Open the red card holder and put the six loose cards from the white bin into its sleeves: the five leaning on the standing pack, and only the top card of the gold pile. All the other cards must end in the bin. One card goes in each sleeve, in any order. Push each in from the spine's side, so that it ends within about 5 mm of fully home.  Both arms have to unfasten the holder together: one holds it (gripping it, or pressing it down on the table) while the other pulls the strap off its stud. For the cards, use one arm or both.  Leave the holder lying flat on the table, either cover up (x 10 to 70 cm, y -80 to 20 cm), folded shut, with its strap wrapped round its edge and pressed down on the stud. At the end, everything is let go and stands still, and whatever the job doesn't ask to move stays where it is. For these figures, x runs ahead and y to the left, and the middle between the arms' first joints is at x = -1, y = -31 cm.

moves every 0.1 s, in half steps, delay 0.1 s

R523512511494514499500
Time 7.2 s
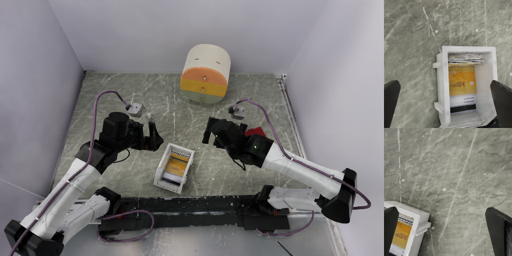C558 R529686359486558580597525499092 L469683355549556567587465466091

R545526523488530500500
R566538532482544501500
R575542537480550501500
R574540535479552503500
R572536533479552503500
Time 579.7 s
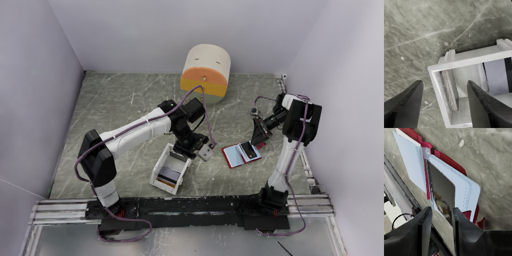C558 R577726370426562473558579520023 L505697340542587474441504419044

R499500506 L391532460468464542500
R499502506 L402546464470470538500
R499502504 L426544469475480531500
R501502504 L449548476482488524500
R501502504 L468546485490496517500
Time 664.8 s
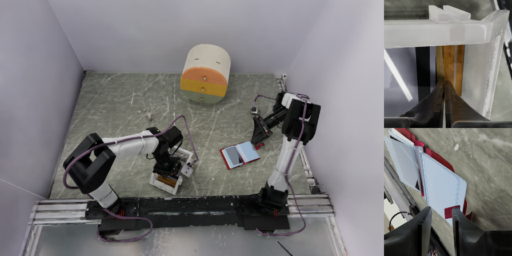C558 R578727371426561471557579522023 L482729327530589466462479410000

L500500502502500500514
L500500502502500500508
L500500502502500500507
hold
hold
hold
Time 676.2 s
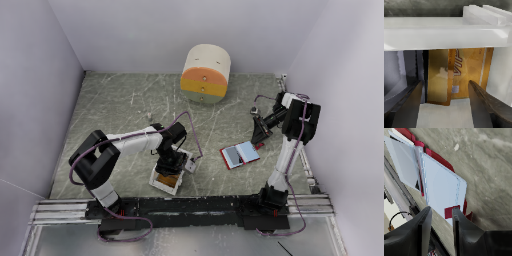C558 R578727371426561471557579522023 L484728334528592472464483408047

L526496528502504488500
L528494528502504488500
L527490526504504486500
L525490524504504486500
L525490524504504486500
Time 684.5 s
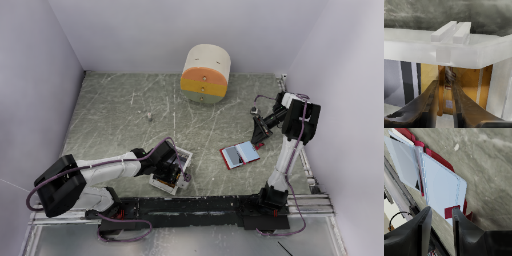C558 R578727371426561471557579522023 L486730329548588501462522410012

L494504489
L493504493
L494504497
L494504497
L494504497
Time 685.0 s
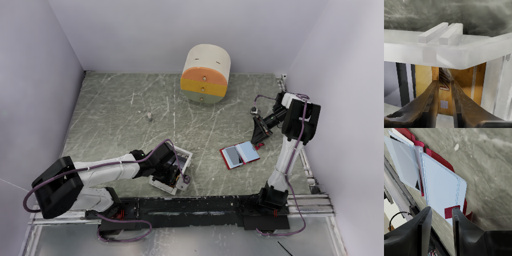C558 R578727371426561471557579522023 L486730328548588501463522410012

L494504497
L494504497
L494504497
L494504497
L494504497
L494502497
L496502497
L496502499
L496502499491500507500
L497502504484500510500
L499500504478502511495
L501500504472502512495
L503498507474502510500
L505498511478504509500
L505498511481506507500
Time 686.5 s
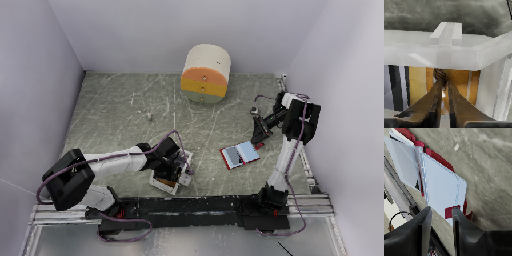C558 R578727371426561471557579522023 L485730328542590489463506407005

L505498511481506505500
L504498513481506505495
L506498513481506505495
L505498511485506504500
L505498509492506501500
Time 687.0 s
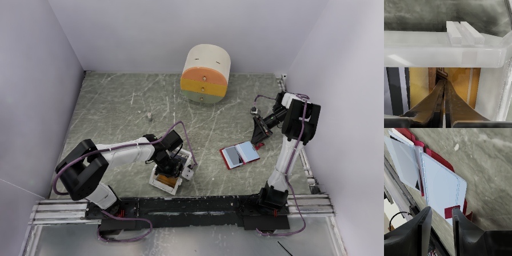C558 R578727371426561471557579522023 L485730328536590476464490407000

L505498509
L507498509
L508498511
L508498511
L508498511
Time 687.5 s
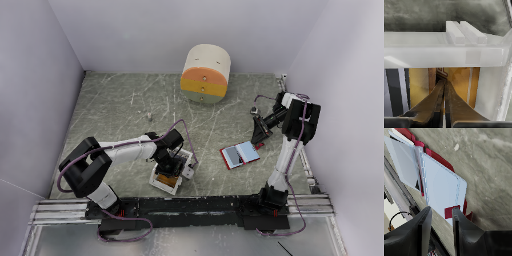C558 R578727371426561471557579522023 L485730328536590475463489408000

L507498509
L505498509
L505498509
L505498509
L505498509
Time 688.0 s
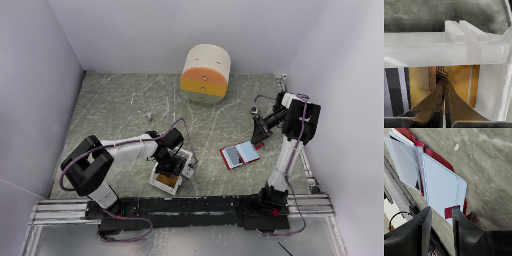C558 R578727371426561471557579522023 L485730328536589473461487409000

L505498507
L505498507
L505498507
L505498507
L505498507
L505498505
L504498503
hold
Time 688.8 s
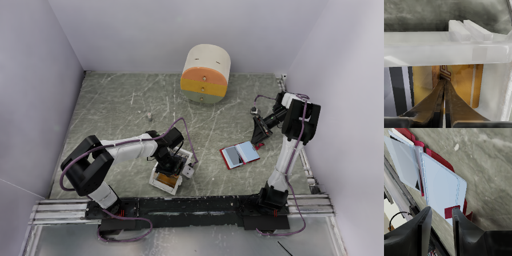C558 R578727371426561471557579522023 L485730329536590474461489409000

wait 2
L500490498
L500482498
L502480502
L503482507
L498490500
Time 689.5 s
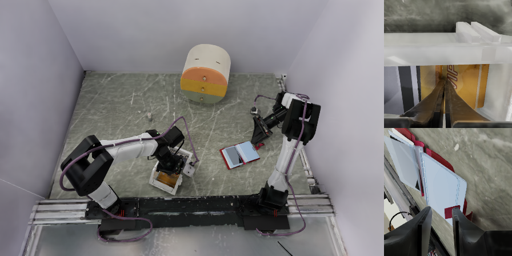C558 R578727371426561471557579522023 L487728331537590476461492408000

L493500493
L488506488493500505500
L488506486493500505500
L488504486493500503500
L490502486495500503500
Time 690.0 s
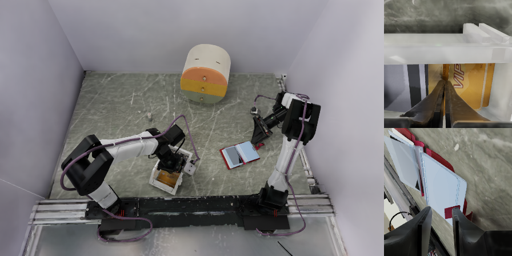C558 R578727371426561471557579522023 L487728332538590476461492408000

L490502486495500503500
L490504486495500503500
L490504486495500503500
L490504486495500503500
L490502488495500503500
L492502489
L495502491
L497500495
hold
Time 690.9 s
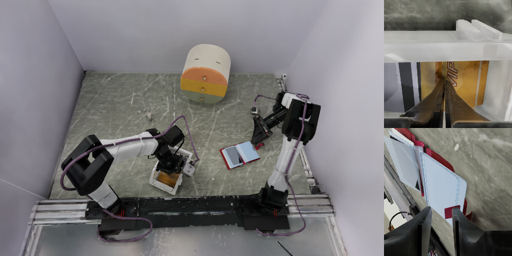C558 R578726371426561471557579522023 L486729330536590474462489408000

hold
L504496501
L504496501
L504496501
L504496501
L504496501
L504496501
L504498501
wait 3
L502494502
L502490502
L502490500
L502490500
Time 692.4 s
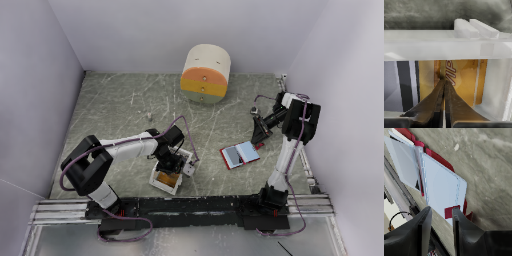C558 R578726371426561471557579522023 L486728330536590475462489408000

L505492505
L507494509
L507498509
L507502509
L507502509
L507502509
L507502509
L507502509
L507502509
L505502507
L503500505
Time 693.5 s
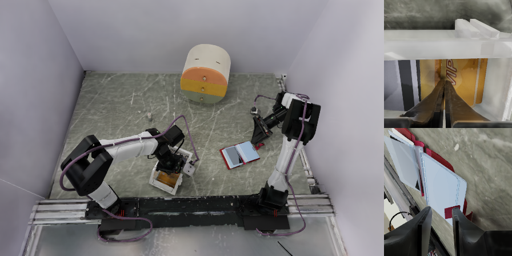C558 R578726371426561471557579522023 L486728331536590474462489408000

L503500505
L504498503
hold
hold
hold
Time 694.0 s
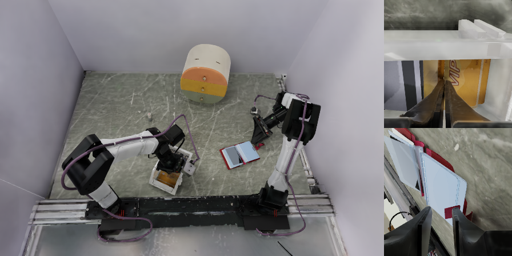C558 R578726371426561471557579522023 L486728331536590475462489408000

L500504500
L500508500
L500510498
L498512498
L495512495
L493512493
L491516491
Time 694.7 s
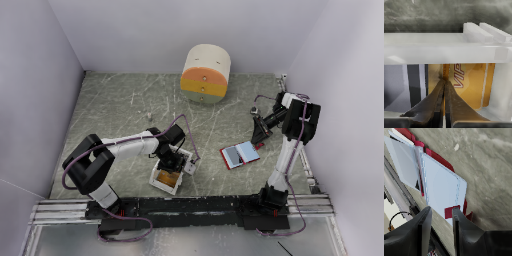C558 R578726371426561471557579522023 L487728332537589476462491408000

L491520491
L490520488
L488520486495500503500
L486518486495500505500
L486516486495500505500
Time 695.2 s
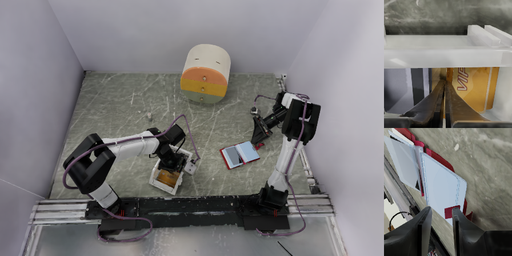C558 R578726371426561471557579522023 L488729333538589476462492408000

L486516486495500505500
L486514486495500503500
L486514486495500503500
L490510488
L489508490
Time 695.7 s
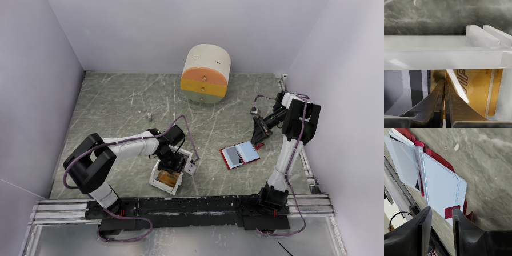C558 R578726371426561471557579522023 L488730332539589476462491408000

L489508490497502506500
L489508490497502506500
L489508490497502506500
L489508490497502506500
L489508490
L489508490497500506500
L489508490497500506500
L489508490497500506500
L488508486497500506500
L484508482497500506500
L483508477497500506500
L481508475497500506500
L480508473495500507500
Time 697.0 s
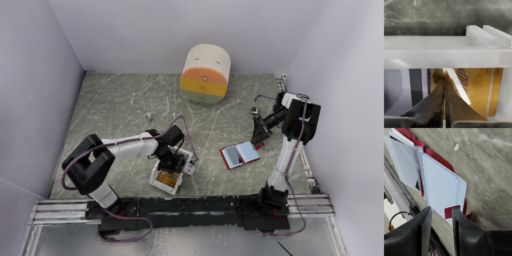C558 R578726371426561471557579522023 L488730332540589477461494408000

L480508469495500509500
L480508471493498509500
L480508471492500511500
L480508473492498511500
L480508473492498511500
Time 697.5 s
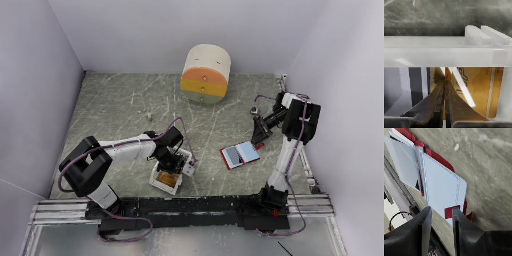C558 R578726371426561471557579522023 L488730332541588478461496408000

L480508473492498511500
L480508473490498511500
L480508473490498513500
L480508473490498513500
L480508473490498513500
L480508473490498513500
L480508473490498513500
L480508473490498513500
L480508473490498513500
L480508473490498513500
L480508473490498513500
L480506473490498513500
L480506473490498513500
L480506473490498513500
L480504473490498513500
L480504473490498513500
L480506473490498513500
L480504473490498513500
L480504473490498513500
L480504473490498513500
L480504473490498513500
L480504473490498513500
L480504473490498513500
L480504473490498513500
L480504473490498513500
L480504473490498513500
L480504473490498513500
L480504473490498513500
L480504473490498513500
L480504473490498513500
L480502473490498513500
L480502473490498513500
L480502473490498513500
L480500473490498513500
L480500473490498513500
L480500473490498513500
L480500473490498513500
L480500473490498513500
L480500473490498513500
L480500473490498513500
L480500473490498513500
L480502473490498513500
L480500473490498513500
L479500475490498513500
L480500473490498513500
L480500473490498513500
L479500475490498513500
L480500473490498513500
L480500473490498513500
L480498473490498513500
L480498473490498513500
L480496473490498513500
L479496475490498513500
L479496475490498513500
L481496475490498513500
L481496475492498511500
L481496475492498511500
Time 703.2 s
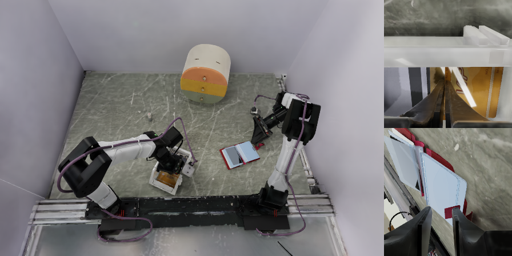C558 R578726371426561471557579522023 L488730331541588478461495408000

L483496479492498511500
L486498486495498509500
L489498494497498506500
L494498499
L501496508
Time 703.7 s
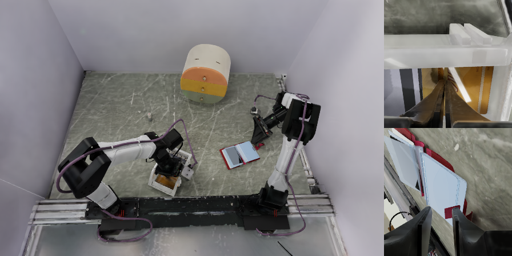C558 R578726371426561471557579522023 L485729327536589473461488409000

L505496511
L506496513507500497500
L506496513507500497500
L508496513505500497500
L508496511505500497500
L508496511505500497500
L509496509
L507496509
L507496507
L507496505
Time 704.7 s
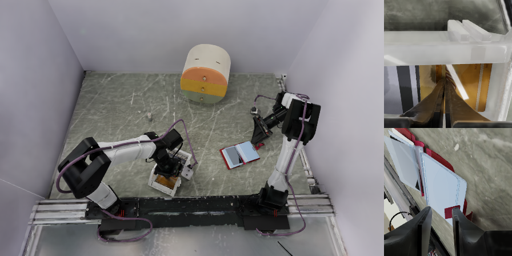C558 R578726371426561471557579522023 L484730327535590474462488408000

L508496503
L508496503
L508496503
L508496503
L506498501
L506500501
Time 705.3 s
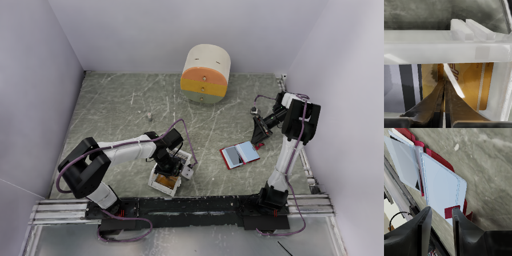C558 R578726371426561471557579522023 L484729328535590474462489408000

L504500499
L504500499
L504500499
hold
hold
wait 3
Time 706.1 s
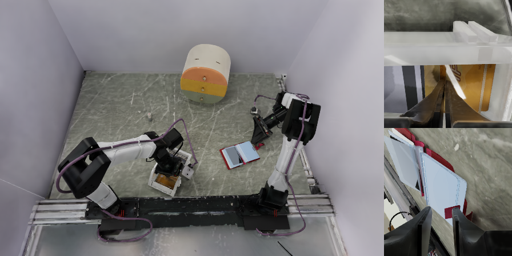C558 R578726371426561471557579522024 L485729328536590475462490408000

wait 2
L498492500
L496484499
L491482493
L488482488
L482484483
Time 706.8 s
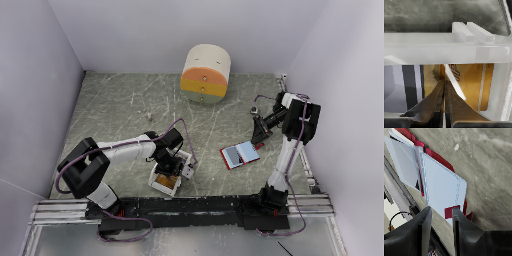C558 R578726371426561471557579522024 L485728328537589475462490408000

L482492483
L479504479500500502500
L477514477502500502500
L475522474506500503500
L484516486506500501500
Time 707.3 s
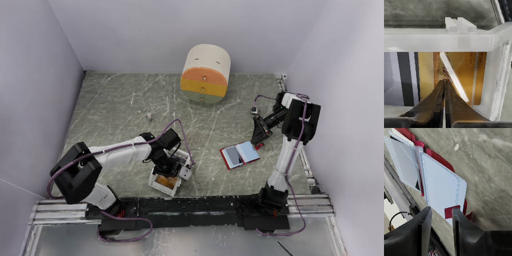C558 R578726371426561471557579522024 L483727326539589476461493408000

L491512493
L492510501
L490510501503498505500
L488510498501498506500
L486510498501498506500
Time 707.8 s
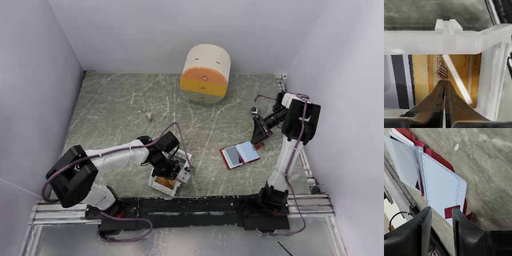C558 R578726371426561471557579522024 L484727325540589478460495408000

L488510498501498506500
L490508499
L494504501
hold
hold
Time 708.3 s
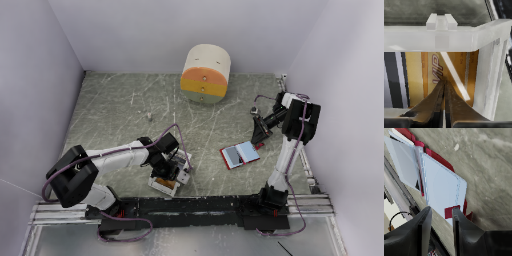C558 R578726371426561471557579522024 L482728325538590478461494408000

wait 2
L500502500
L500504498
L498508498
L498510498
L498512498
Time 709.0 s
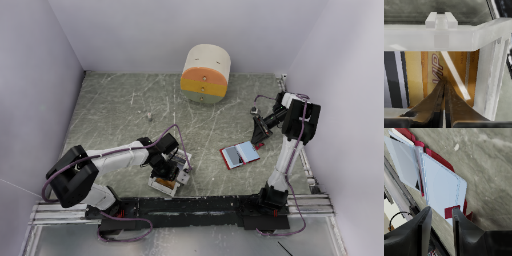C558 R578726371426561471557579522024 L482729325538590479461495408000

L498514498
L498512502
L499510504
L499510508
L503510510
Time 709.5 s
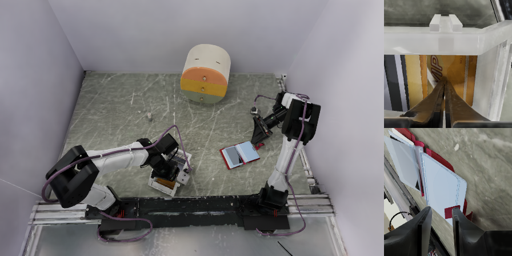C558 R578726371426561471557579522024 L482730325539590480461496408000

L504508515
L506508517
L504506517
L502506512
L501506510
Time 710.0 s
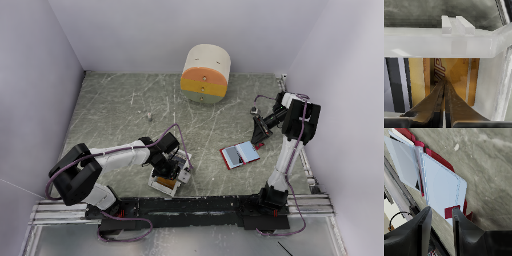C558 R578726371426561471557579522024 L483730326539590479462495408000

L501506510
L501506510
L501506510
L501506508
L499506506
L497506504
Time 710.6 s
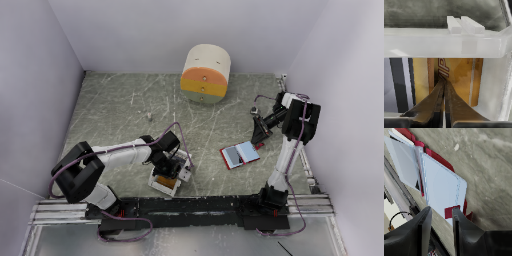C558 R578726371426561471557579522024 L483730327539589478462494408000

L497506504
L497506504
L497506504
L497506504
L497506504
L497506504
L497506504
L497506504
L499506508
L501506510
L502506514
L502506516
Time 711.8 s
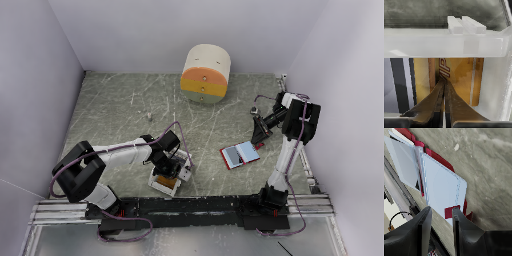C558 R578726371426561471557579522024 L484730328539589477461493408000

L502506516
L502506516
L500506514
L499506510
L497506508
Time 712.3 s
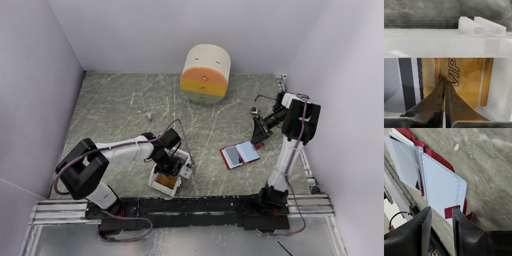C558 R578726371426561471557579522024 L485730330539589477461494408000

L497506506
L497506506
L497506506
L497506506
L497506506
L497506506
L497506506
L497506506
L497506506
L497506506
L496500501
L497494495
L497482495
L497468493
L497470493
L499470494
L508474503504500499514
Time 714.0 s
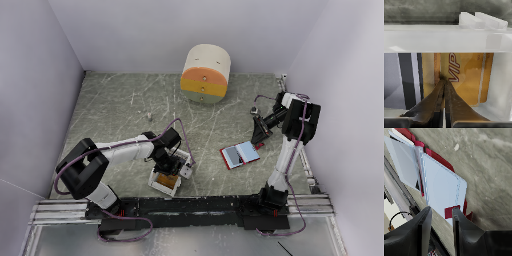C558 R578726371426561471557579522024 L484729330537590478461493408000

L514476512505500497509
L521476521507500497515
L523482523507500497506
L516488514502500498505
L514492512502500500509
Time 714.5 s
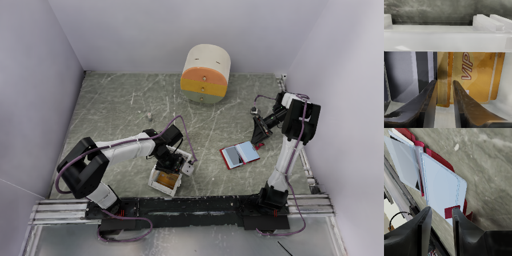C558 R578726371426561471557579522024 L486728334537591480462496408015

L516490512502500498508
L518488517505500497506
L516488512
L514494512
L514498512
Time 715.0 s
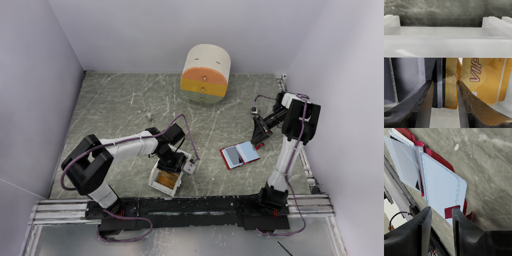C558 R578726371426561471557579522024 L487728335536591481461496408023

L514500512
L513496510
L511492508
L511490508
L509490505
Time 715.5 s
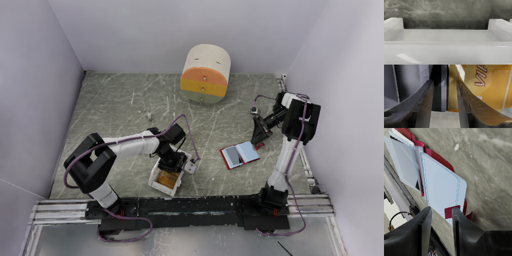C558 R578726371426561471557579522024 L488730336537591481461496408023

L509490505
L509490505
L507490505
L507492505
L506494503
L504494501
L502496498
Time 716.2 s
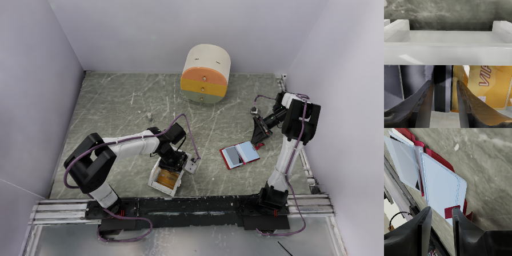C558 R578726371426561471557579522024 L488729337537591482461498408023

L502496498
L502496498
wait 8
L500500498
L500504498
L500508498
L501510496
L499514496
L499516496
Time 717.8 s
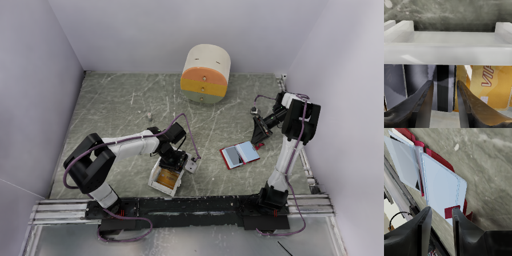C558 R578726371426561471557579522024 L489729338539591483461499408023

L497518495
L497518495
L495518495
L494520497495500503500
L494520497495500505500
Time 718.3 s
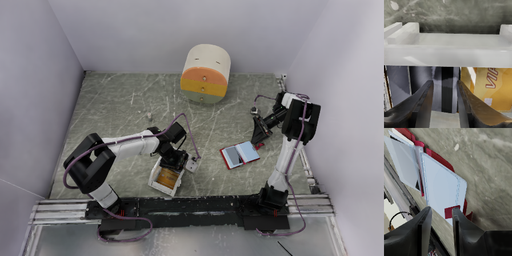C558 R578726371426561471557579522024 L490728338540590484461501408023

L496520499495500505500
L496520501495502505500
L496520501495502505500
L496520501495500503500
L494518499495500503500
L494518499495500505500
L494520497495502505500
L494520497495502503500
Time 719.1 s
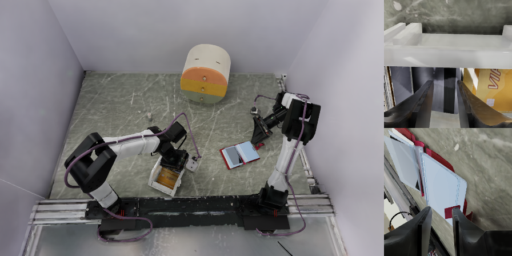C558 R578726371426561471557579522024 L490729339539590484462500408023

L494518497
L494510499
L496510499
L496510499
L496510499
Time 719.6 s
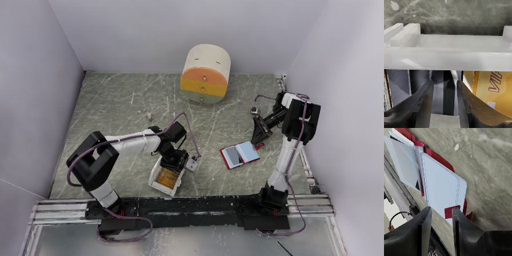C558 R578726371426561471557579522024 L490730339540590482462498408023

L494508497
L494508497
L494508497
L494508497
L494508497
L494508497
L494504497
L494498497
L494494497
L494490497
L494490497
L494490497
L494490497
L494490497
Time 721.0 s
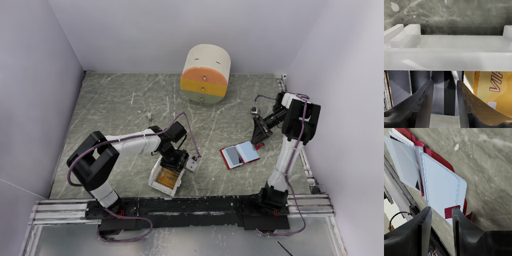C558 R578726371426561471557579522024 L490730339539590482461499408023

L494492497
L496492497
L498492500
L500492502
L502494502
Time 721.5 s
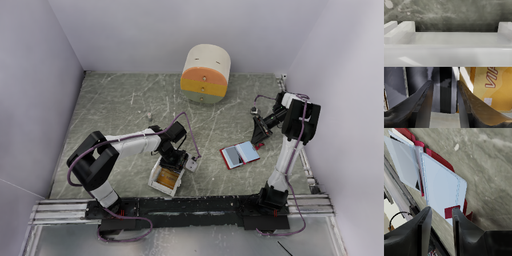C558 R578726371426561471557579522024 L489729338537591481461496408023

L504494503
L504494503
L504494503
L504494503
L504494503
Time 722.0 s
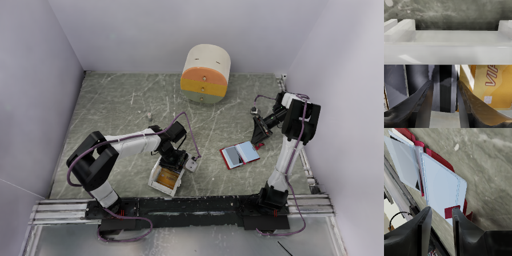C558 R578726371426561471557579522024 L489729338537591481461497408023

L504498503
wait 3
L497490492498500502500
L493480481493500503500
L480480457483498506488
L469484435473498508488
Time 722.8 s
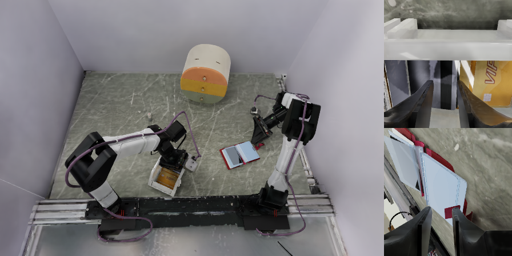C558 R578726371426561471557579522024 L489727338538591482461497408020

L461494418464498511486
L462502412460500512494
L466508416462500511500
L469512423466500511496
L470516429468500510500
